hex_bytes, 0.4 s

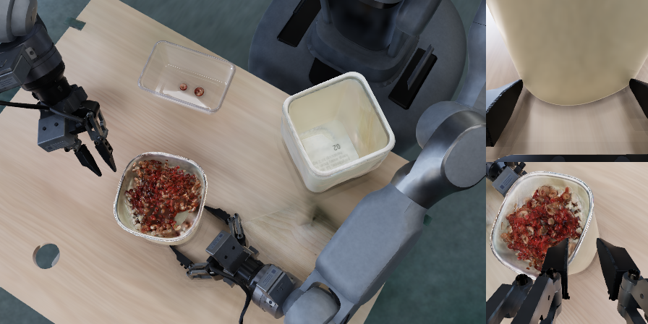R -223 931 294, 38 75 -55, -93 34 -18, 27. L -101 1093 233, -74 31 59, 63 0 78, 95. Camera 1103, 0 95 31, 100 0 0

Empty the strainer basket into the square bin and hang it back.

87683F901823847821B8D7F6800803800803800110
